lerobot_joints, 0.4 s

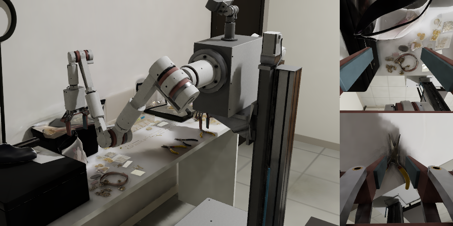R joints 109 -83 -87 -117 8 136 34, 300 -337 34, -1 -1 -100, -55 -83 1, 33. L joints -127 -89 101 -113 -14 149 -19, 473 402 209, -1 1 -100, -2 -100 -1, 78. Camera -754 1447 865, 55 -76 -34, -81 -58 0
{"right_j1.pos": 108.7, "right_j2.pos": -82.8, "right_j3.pos": -86.6, "right_j4.pos": -117.2, "right_j5.pos": 8.0, "right_j6.pos": 136.5, "right_j7.pos": 33.7, "right_grip.pos": 42, "left_j1.pos": -127.1, "left_j2.pos": -88.7, "left_j3.pos": 100.6, "left_j4.pos": -113.2, "left_j5.pos": -13.9, "left_j6.pos": 149.4, "left_j7.pos": -18.5, "left_grip.pos": 100}

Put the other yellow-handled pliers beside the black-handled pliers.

{"right_j1.pos": 108.7, "right_j2.pos": -82.7, "right_j3.pos": -86.4, "right_j4.pos": -114.5, "right_j5.pos": 7.8, "right_j6.pos": 133.7, "right_j7.pos": 33.9, "right_grip.pos": 43, "left_j1.pos": -127.1, "left_j2.pos": -88.7, "left_j3.pos": 100.6, "left_j4.pos": -113.2, "left_j5.pos": -13.9, "left_j6.pos": 149.4, "left_j7.pos": -18.5, "left_grip.pos": 100}
